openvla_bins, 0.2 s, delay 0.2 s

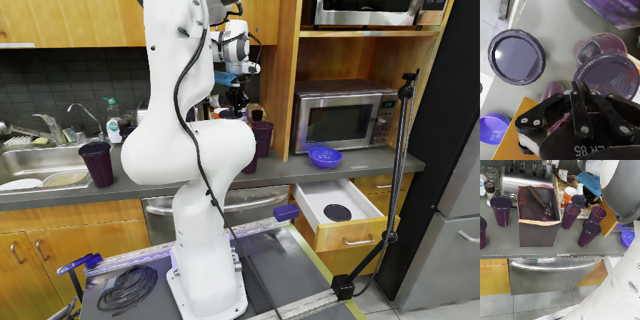R -10 -192 1083, 1 86 51, -65 -38 66, 10. Camera 710, 0 -88 -48

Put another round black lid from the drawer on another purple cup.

126 129 130 129 128 128 0
